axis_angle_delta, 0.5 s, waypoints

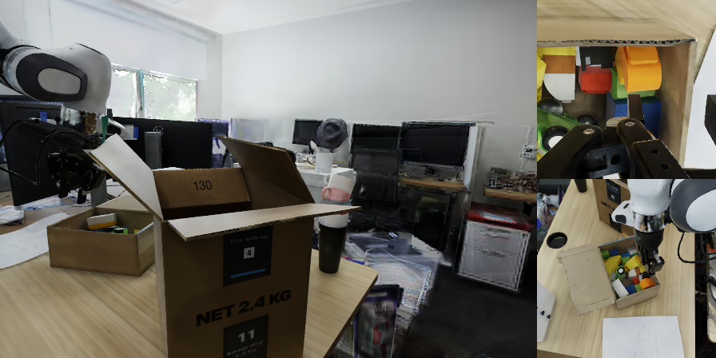R 398 175 178, -12 20 -97, -49 84 23, 43. Camera 136 -593 382, 80 57 -20, 59 -81 5

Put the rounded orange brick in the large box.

position: -0.2 0.6 -9.4; rotation: -0.58 -0.81 -0.04 0.5; gripper: 4.4
